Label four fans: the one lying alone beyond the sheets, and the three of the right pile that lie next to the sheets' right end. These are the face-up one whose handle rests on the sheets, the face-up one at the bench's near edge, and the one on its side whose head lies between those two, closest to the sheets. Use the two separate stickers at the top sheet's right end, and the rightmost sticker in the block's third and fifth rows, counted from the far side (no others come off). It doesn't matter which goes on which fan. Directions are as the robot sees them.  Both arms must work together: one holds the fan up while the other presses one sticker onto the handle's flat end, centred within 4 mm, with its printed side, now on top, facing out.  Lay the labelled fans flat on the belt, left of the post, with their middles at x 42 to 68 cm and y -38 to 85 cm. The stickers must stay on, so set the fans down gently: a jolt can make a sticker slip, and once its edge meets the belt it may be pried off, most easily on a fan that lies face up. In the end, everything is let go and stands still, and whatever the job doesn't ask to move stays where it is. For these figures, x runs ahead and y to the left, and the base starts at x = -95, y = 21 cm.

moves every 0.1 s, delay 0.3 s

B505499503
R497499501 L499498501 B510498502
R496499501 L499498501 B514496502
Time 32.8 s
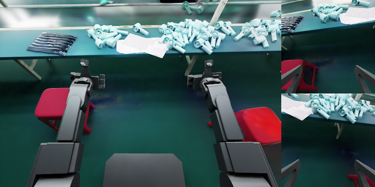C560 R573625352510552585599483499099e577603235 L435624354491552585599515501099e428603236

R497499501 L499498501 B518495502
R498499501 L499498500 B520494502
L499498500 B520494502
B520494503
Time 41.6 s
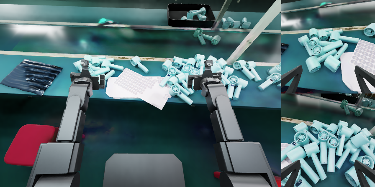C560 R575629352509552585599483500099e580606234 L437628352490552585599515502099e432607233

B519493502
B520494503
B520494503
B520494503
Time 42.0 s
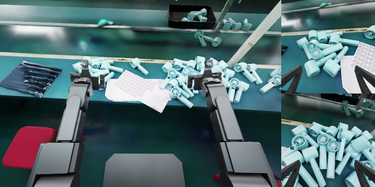C560 R577626353509552585599483500099e583604235 L439626353490552585599515502099e434604235

B520494502
B519494502
B519494502
B519493503
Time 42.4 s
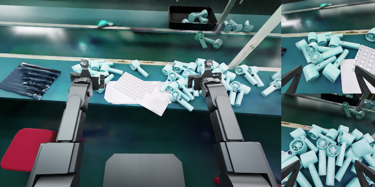C560 R572625356508552585599483501099e579602239 L434624354489552585599515503099e431603236

B519493503
B520493502
B520494502
B520494502
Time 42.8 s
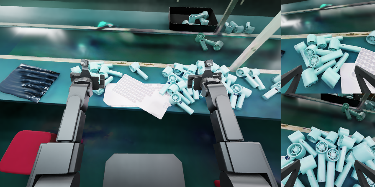C560 R580633351510552585599483499099e585611233 L442632352491552585599515501099e436611234

B520494503
B519494503
B519494503
B519494502
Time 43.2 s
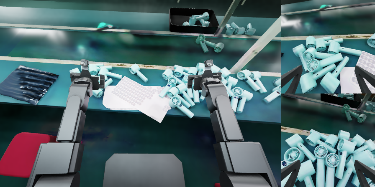C561 R577632349507552585599483501099e584609231 L439631346489552585599515504099e436610228

B519493502
B520493502
B520493503
B520494503
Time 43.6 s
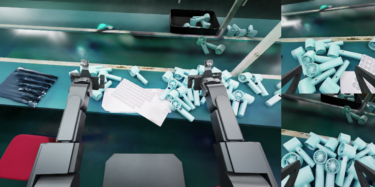C559 R582631354507552585599483502099e590608236 L443630351488552585599515504099e441609232

B520494502
B519494502
B519494502
B519493502
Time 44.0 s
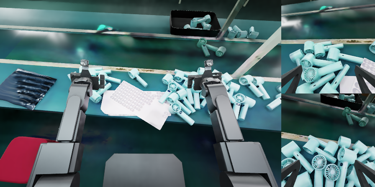C559 R575628354508552585599483500099e581605236 L437627353490552585599515503099e433606235

B519493503
B520493503
B520494503
B520494502
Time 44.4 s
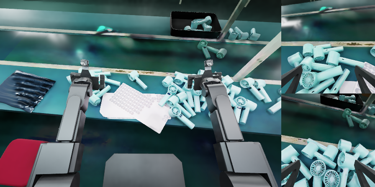C560 R571631351508552585599483501099e578609233 L433630349489552585599515503099e430609231

B520494502
B519494502
B519494502
B519494503
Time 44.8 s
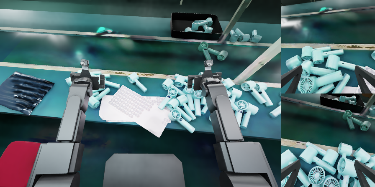C560 R573627351508552585599483500099e579604233 L435626350490552585599515503099e430605232

B519494503
B520493503
B520493502
B520493502
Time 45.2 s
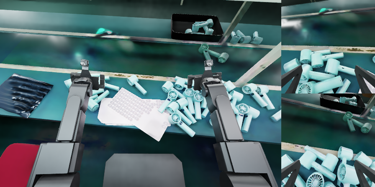C559 R575629354508552585599483500099e582606236 L437628353490552585599515503099e433607235

B520493502
B519494503
B519494503
B519494503
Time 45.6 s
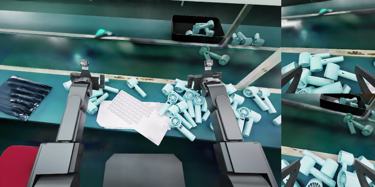C559 R576627353510552585599483498099e580605236 L438626355491552585599515501099e432605237

B519494502
B520494502
B520493502
B520493503
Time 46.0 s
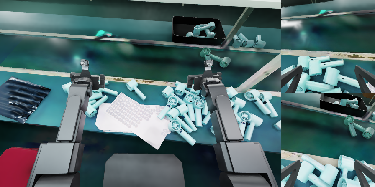C560 R576628353509552585599483500099e582605235 L438627353490552585599515502099e433606235

B520493502
B519494502
B519494502
B519494503
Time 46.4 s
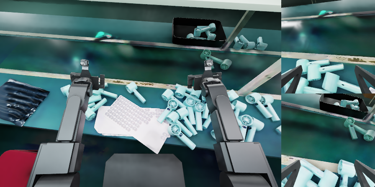C560 R575625354508552585599483500099e582603237 L437624354490552585599515503099e433603235

B519494503
B520493503
B520493502
B520493502
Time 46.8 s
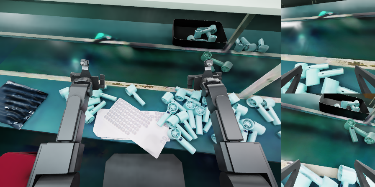C560 R574629354508552585599483500099e581607237 L436629353490552585599515503099e432607235

B515495502
B510496501
B505497501
hold
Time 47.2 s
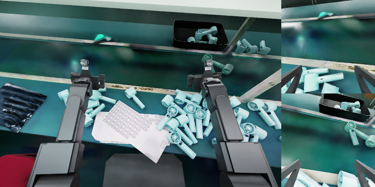C560 R577630352509552585599483499099e582608234 L439630352491552585599515502099e434609234

hold
hold
hold
R494500486494497500500 L500503494494503500500
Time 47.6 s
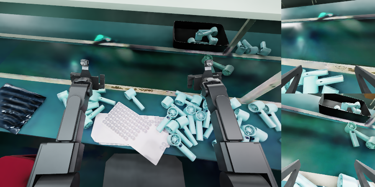C560 R577627352509552585599483500099e584605234 L439626352490552585599515502099e435605233

R489498472489495499500 L500505488488507500500
R489494471492494499500 L496500489491506501500
R491494470491494499500 L493499488491506502500
R491494468489494498500 L499504485488507500500
R491493473492494498500 L496503487490506501500
R490495472491493498500 L497503487490506501500
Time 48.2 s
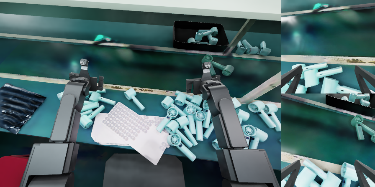C560 R573627343503563577598485508099e585605230 L440628348496563577599514493099e431604233

R489495468489493498500 L498504486488507501500
R491494472491494498500 L497502489491507501500
R489495471491494499500 L496502489491507501500
R489495468489493499500 L497503487488507501500
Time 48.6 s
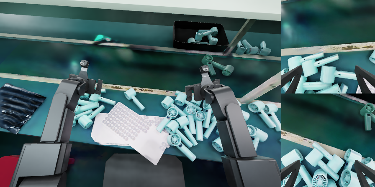C560 R568626331498575566597486519099e587604225 L440630342504576565598511481099e426602233

R491496471491494499500 L497500491490506502500
R491496471491494498500 L497498493491506501500
R489497467488493498500 L498501490489507500500
R490496471491493499500 L495502492490506501500
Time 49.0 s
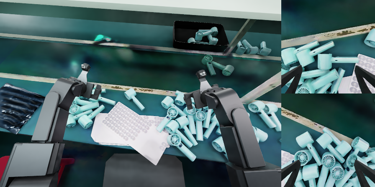C560 R564624319493584553595489529099e589603221 L440633335510586550595507470099e421600234

R490496472491494499500e516494496 L502503491492505502500
R490497466488493498500e529488502 L510507487491505502500
R491497471490492498500 L513508486492505501500e491495504
R496500473495493498494 L521507486494503501488e495497502
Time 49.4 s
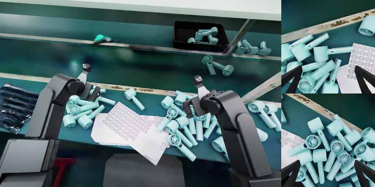C560 R559623308490592539593494537099e592602219 L441632330514592537592502461099e417598236

R500502472497491497494 L524507483495504504488
R496502468497492500500e525484490 L532505482497504503493
R498503476497495500500e526483498 L525505486497502501500
R508506476501493497485 L530508483496503499492e504502499
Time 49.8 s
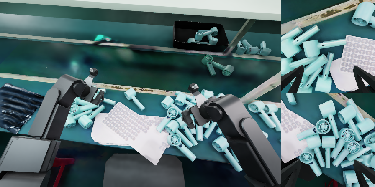C560 R556622297489596526589498546095e605596221 L447635325513596526590500456090e416597237

R506510473505492500485 L530508483496502501492e502501501
R510515460503491500493 L535508478496505502495
R511511471501494499500e526475481 L523506484497503502500
R511509475503494499486e524474485 L528507483497502500492
